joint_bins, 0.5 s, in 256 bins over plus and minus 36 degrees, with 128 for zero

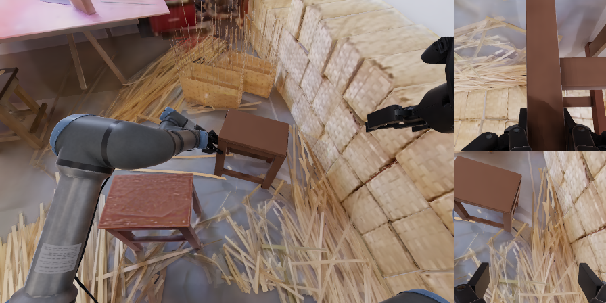R joints -73 -54 -111 -77 81 14, 378 -337 787, 48 -2 -88, -1 -100 2, 88. L joints 78 -25 72 -130 -145 -87, 704 32 268, -23 -80 -56, 97 -24 -6, 33. Camera 77 -2 1118, 59 0 -81, 0 -100 0

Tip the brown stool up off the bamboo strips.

128 128 128 128 128 128 255 132 148 79 189 130 169 1
